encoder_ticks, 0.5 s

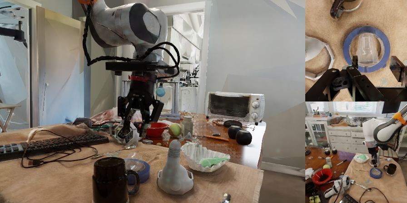R joints -7 15 13 -124 -8 124 -5, 489 46 123, -25 -7 -97, -28 96 0, 49. Camera 159 -368 262, 69 72 -10, 73 -69 4
1974,2222,2196,638,1958,3456,1994,49

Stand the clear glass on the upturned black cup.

1975,2240,2196,649,1951,3467,2003,50
